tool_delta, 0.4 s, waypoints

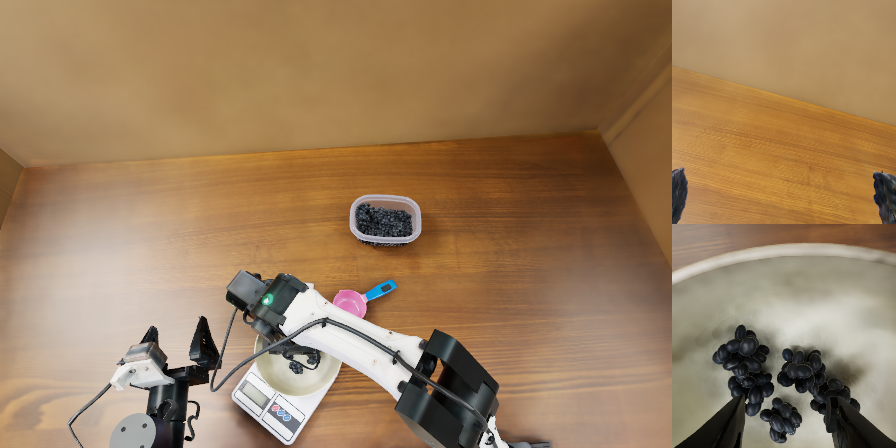R -80 773 153, 0 100 -1, 100 0 -3, 36. L -274 670 156, -10 8 99, 96 -25 12, 88. Camera 865, -1 88 47, 100 1 0

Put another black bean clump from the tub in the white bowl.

R512498435504503500501 L500500500500500500500
